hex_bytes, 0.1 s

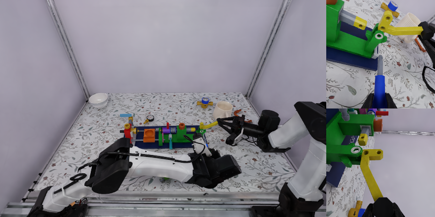R 267 527 520, -87 9 48, -10 -99 0, 19. L 179 569 391, 24 43 87, 87 -49 0, 12. Camera 660, -1 64 77, 100 2 0

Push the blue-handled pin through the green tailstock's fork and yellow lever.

8007F8801800800800FFF800800800800800800FFF
